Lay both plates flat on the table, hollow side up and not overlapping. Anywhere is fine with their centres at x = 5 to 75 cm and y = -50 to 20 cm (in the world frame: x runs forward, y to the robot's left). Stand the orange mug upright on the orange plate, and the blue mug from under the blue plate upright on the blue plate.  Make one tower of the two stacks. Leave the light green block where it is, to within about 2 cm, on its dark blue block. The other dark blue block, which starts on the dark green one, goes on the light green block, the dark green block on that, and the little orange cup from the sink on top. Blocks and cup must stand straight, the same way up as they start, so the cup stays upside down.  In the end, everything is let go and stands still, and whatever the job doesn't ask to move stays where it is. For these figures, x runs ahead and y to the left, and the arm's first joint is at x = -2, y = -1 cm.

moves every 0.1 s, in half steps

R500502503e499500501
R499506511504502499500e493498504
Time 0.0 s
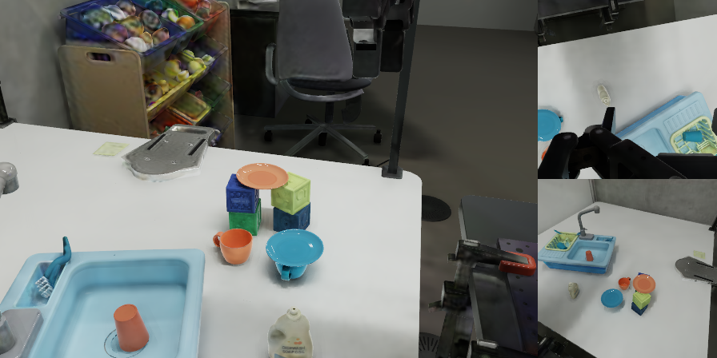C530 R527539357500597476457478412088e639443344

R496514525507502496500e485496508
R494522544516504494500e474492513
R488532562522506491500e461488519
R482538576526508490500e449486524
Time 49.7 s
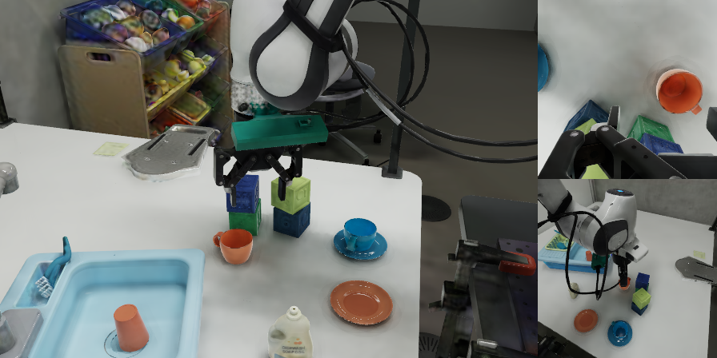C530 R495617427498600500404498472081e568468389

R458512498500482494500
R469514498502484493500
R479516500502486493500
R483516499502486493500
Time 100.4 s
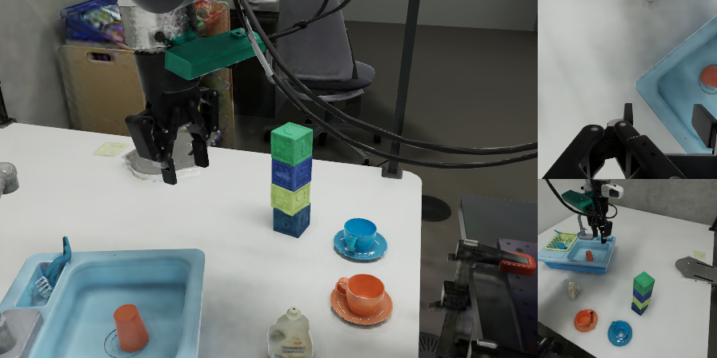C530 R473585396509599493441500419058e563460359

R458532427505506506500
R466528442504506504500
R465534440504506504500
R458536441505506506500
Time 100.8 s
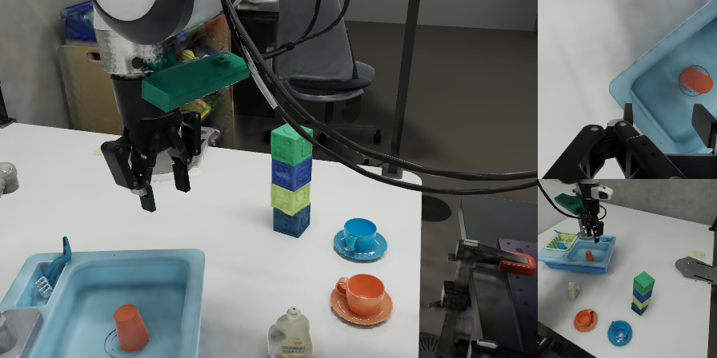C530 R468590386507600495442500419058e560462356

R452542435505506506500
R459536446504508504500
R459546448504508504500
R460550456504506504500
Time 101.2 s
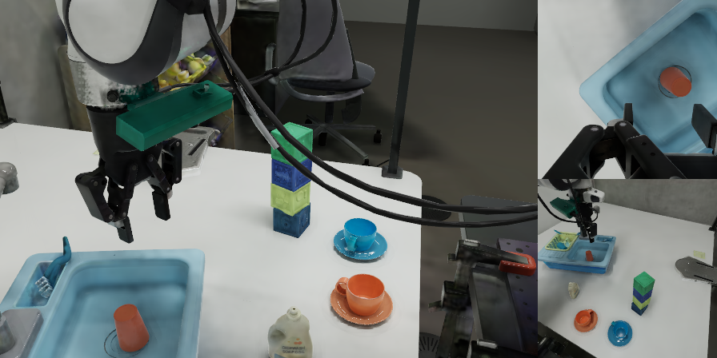C530 R462595378505600497442500418058e556465353

R462552458503506506500
R465550461503506506500
R472538469503508506500
R480534478501508504500
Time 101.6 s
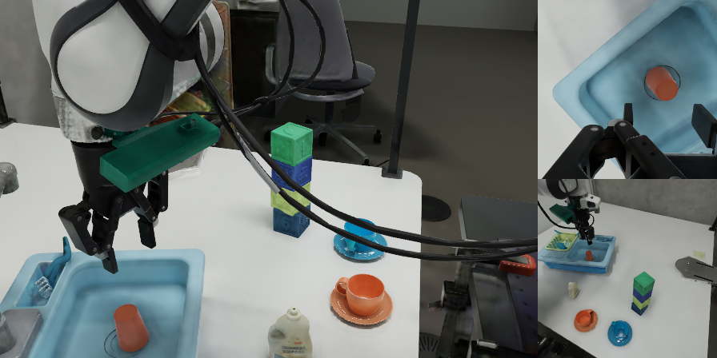C530 R458602372503600499443500418058e552469351

R484528485501508504500
R488526489500508503500
R491524490500508503500
R491524490500508503500
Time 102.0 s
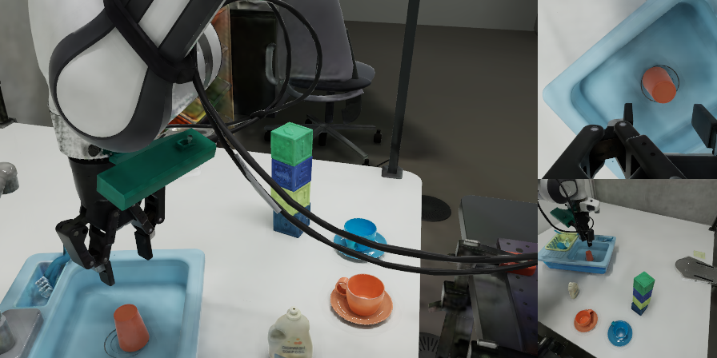C530 R457606372502600499443501418058e550472350

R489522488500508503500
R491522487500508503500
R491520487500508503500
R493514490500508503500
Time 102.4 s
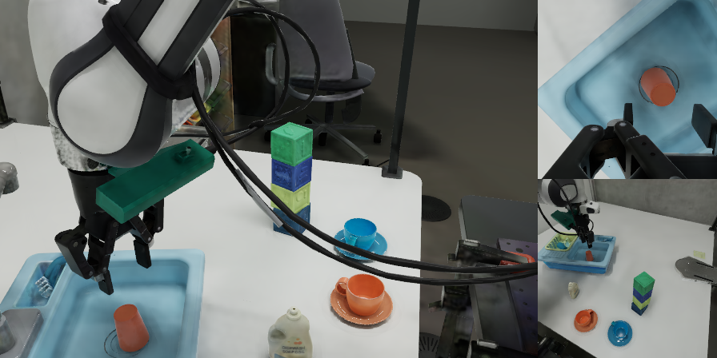C530 R457608371502600500443501418058e549473350

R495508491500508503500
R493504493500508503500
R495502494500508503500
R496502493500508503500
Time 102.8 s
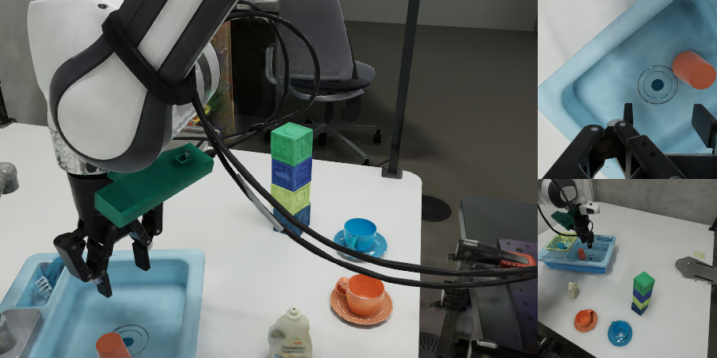C530 R456609371501600500442501418058e549474350

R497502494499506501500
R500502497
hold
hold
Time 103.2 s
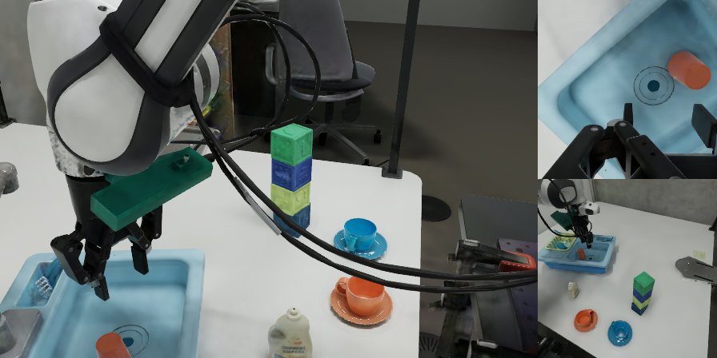C530 R456609370501600499440500420058e549474349

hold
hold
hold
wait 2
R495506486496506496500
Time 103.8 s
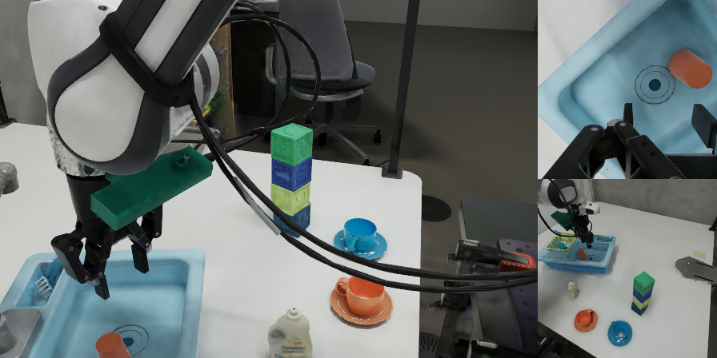C530 R456609370501600500440500420058e548474349

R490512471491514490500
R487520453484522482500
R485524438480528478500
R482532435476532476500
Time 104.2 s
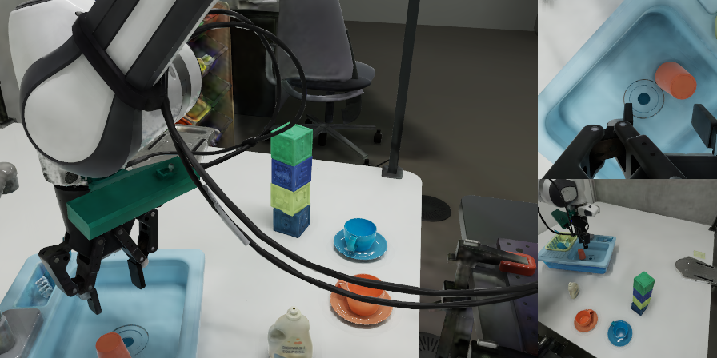C530 R455612364507599493431499427058e546478349

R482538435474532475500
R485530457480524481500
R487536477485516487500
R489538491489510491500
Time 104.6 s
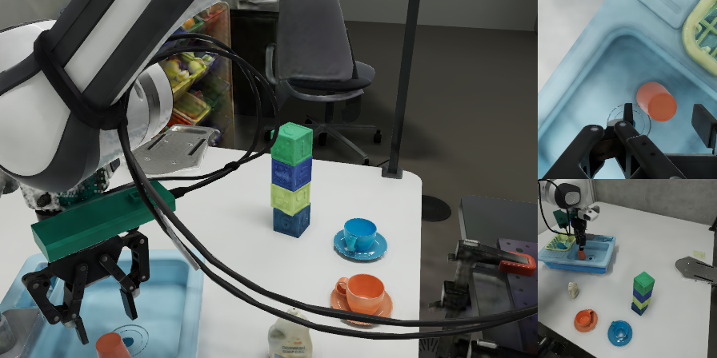C530 R454617357514598484424500435058e542485349

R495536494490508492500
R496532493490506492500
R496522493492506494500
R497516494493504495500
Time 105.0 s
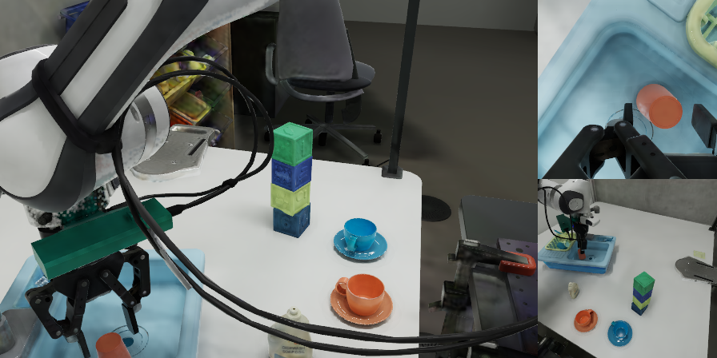C530 R453623357515597482422500437058e540490350

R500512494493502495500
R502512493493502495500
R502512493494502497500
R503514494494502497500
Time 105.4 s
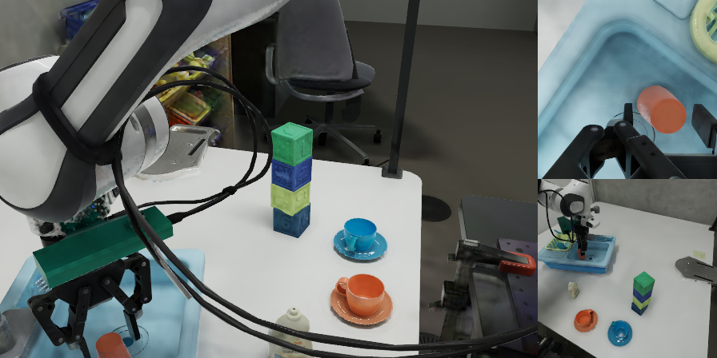C530 R454625357516597482422501437058e539491350

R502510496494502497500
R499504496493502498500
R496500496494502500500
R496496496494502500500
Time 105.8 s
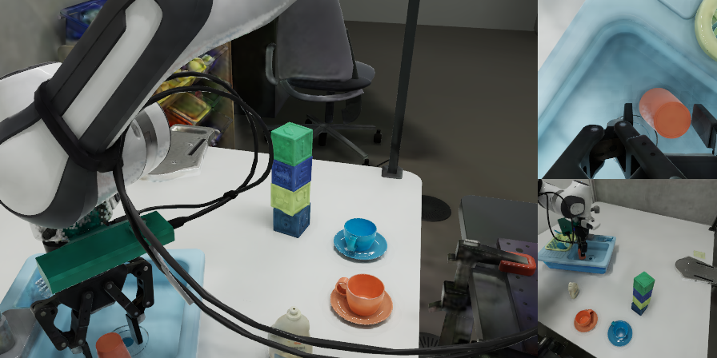C530 R454627357516597482422501438058e539492350

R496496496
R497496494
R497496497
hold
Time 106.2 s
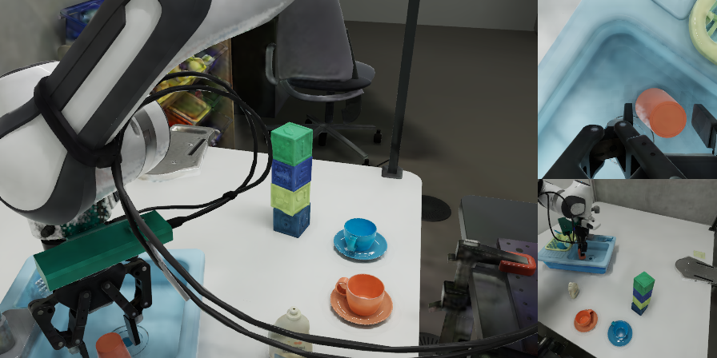C530 R453626356515597480421500438058e539492351

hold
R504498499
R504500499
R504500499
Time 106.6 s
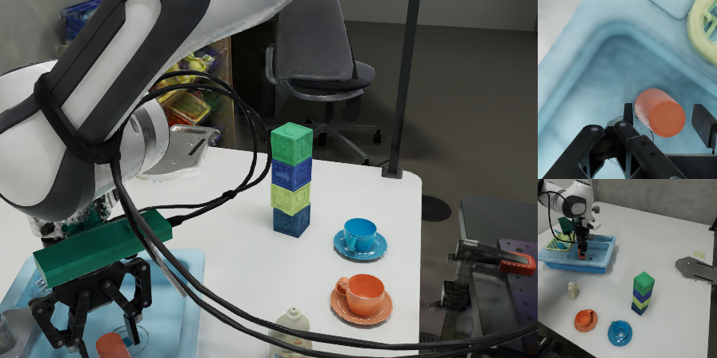C530 R454626356516596479421499439058e539492352

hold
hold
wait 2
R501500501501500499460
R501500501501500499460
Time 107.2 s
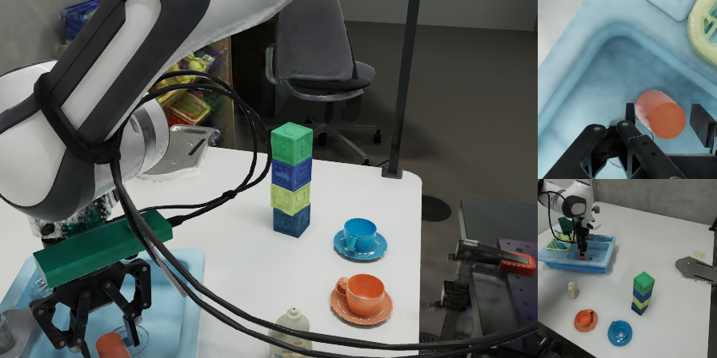C530 R454626356516596479421500438050e539492352

R500500503501500499460
R500500503501500499460
R500500503501500499465
R500502503501500501466
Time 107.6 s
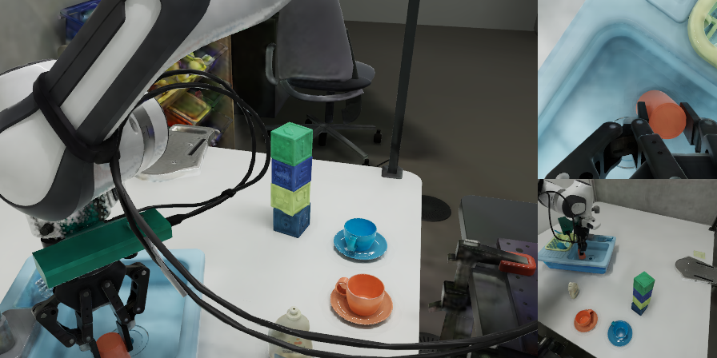C530 R454626356517596479421500438035e539493352

R500502503501500501466
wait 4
R499492501
R499482501
R499454501
R500428500
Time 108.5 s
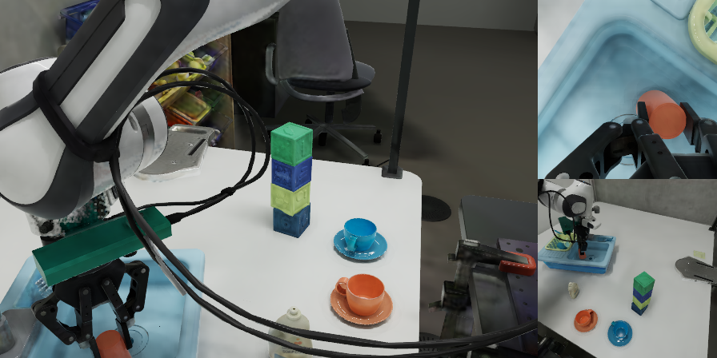C530 R453625357516597480421500438035e539491352

R513398515
R532378533
R556388549
R571404560
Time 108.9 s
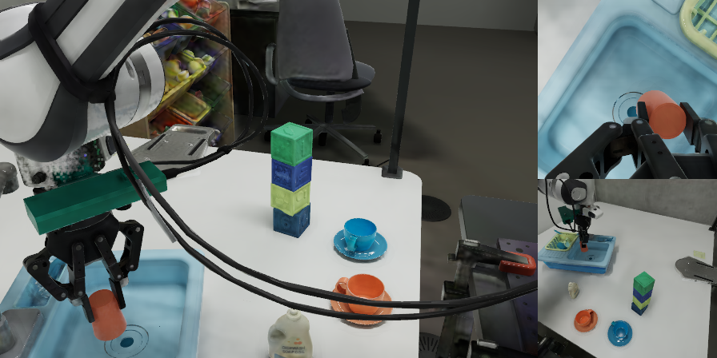C530 R453611363514597481421500439035e543484353

R580424565496498496490
R571448546494496497490
R571454546494496497490
R570454547494494497490
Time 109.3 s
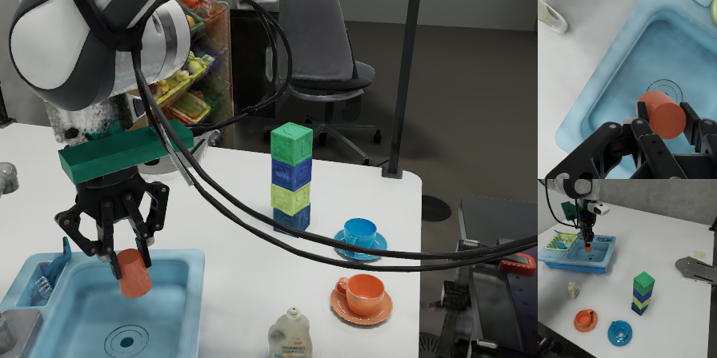C530 R460605373515597482420501440035e547477356

R572450556494494497490
R563454543493494498490
R563452546494494500490
R566452549494494500490
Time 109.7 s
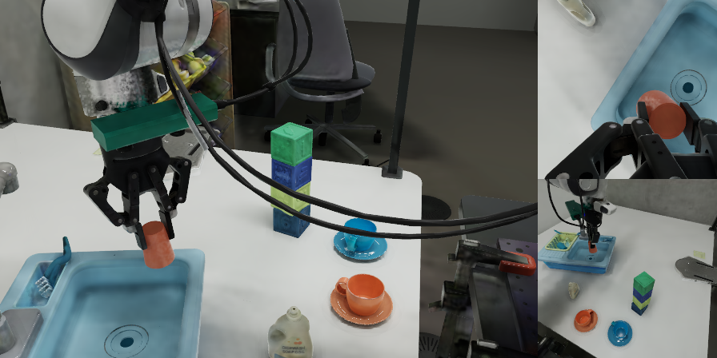C530 R466600382516597482420502440035e551472359

R569450556494494500490
R562458541494494500490
R562456544493494501490
R564456547493494501490
